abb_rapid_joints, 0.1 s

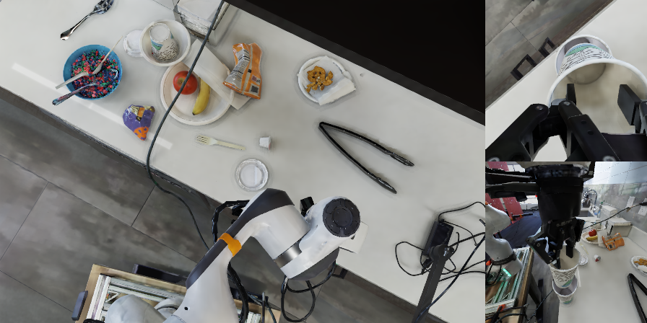R joints -26 -19 -15 -132 -5 114 17, 335 -302 228, 0 0 -100, 82 57 0, 47. Camera 230 -147 1392, 19 4 -98, 23 -97 1
MoveAbsJ [-25.9,-19.2,-14.9,-132.1,-4.8,114.1,17.1], vmax, fine, tool0;
g_MoveTo 46.6;

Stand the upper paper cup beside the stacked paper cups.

MoveAbsJ [-26.0,-19.2,-15.0,-132.1,-4.9,114.2,17.2], vmax, fine, tool0;
g_MoveTo 47.0;
